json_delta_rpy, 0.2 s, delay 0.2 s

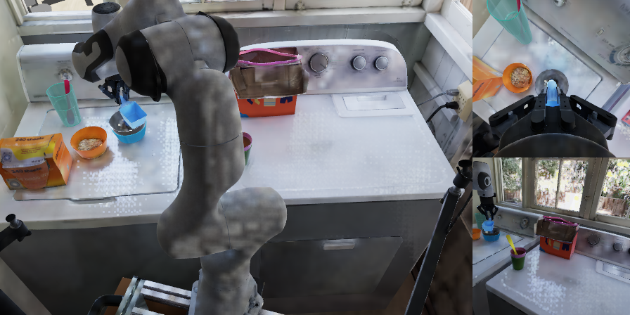R 462 476 176, 10 16 -98, 84 -55 0, 19. Camera -413 -142 959, 66 18 -73, 25 -97 -1

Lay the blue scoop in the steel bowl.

{"arm": {"position": {"x": 10.8, "y": 17.1, "z": -19.4}, "grip": 0.00}}
